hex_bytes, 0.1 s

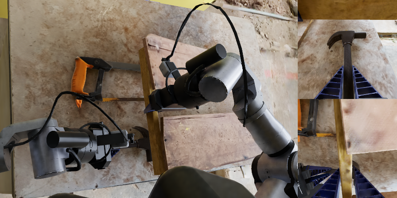R 424 759 226, -14 99 -1, 97 14 17, 27. L 356 836 127, 85 51 13, 15 0 -99, 21. Camera 860, 46 84 29, 87 -49 0

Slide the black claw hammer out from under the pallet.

800800800800800800FFF79C7E575B800800800FFF
